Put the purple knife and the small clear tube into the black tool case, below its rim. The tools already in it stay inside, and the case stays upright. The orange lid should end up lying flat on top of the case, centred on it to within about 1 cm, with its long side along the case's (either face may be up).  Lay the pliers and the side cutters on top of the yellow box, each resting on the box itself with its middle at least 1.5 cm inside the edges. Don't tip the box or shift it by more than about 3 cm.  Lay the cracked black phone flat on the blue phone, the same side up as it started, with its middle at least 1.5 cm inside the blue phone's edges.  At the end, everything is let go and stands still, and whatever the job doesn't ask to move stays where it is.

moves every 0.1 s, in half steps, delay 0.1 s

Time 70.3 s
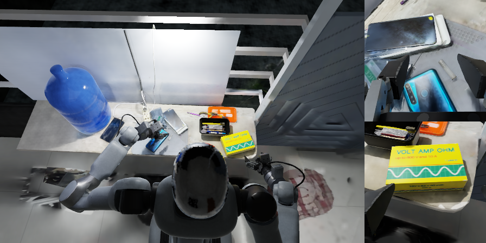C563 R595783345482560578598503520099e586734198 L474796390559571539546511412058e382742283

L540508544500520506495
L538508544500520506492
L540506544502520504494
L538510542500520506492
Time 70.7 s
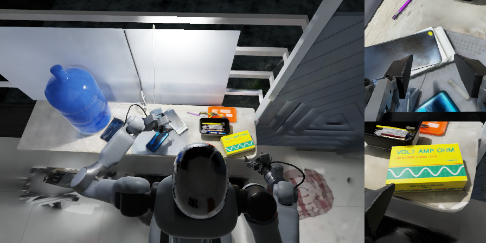C563 R595783345482560578598503520099e586734198 L483797398562573530531512406050e388746299

L540510542500520506495e534500578
L540508544500520506492
L536510544500520506494
L538508544500520506492
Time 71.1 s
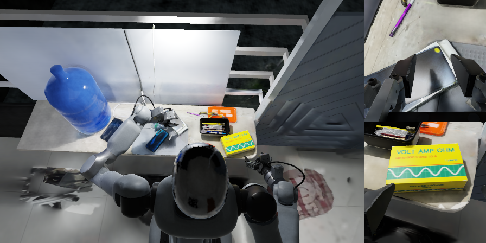C563 R595783345482560578598503520099e586734198 L492799405563575520515513402041e396747314

L536510544500520506495
L538510544500520506492
L536512544500520506494
L536510544500520506492
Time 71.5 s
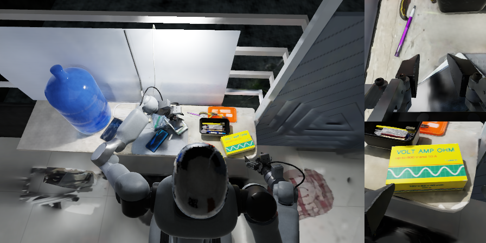C563 R595783345482560578598503520099e586734198 L501800413562578510499514401033e407745328

L536510544500518506495
L532510542498516506493
L524510535498514506495
L516508531500510504500
